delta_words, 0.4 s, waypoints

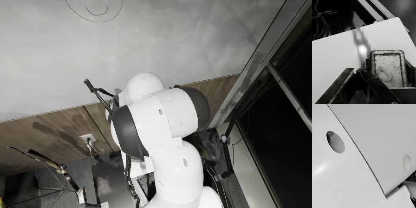R -100 979 255, -2 73 -68, -100 0 3, 52. Camera 1047, 0 87 50, 100 0 0

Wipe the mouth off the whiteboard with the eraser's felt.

R up 29 away 2 tipaway 4 close 40
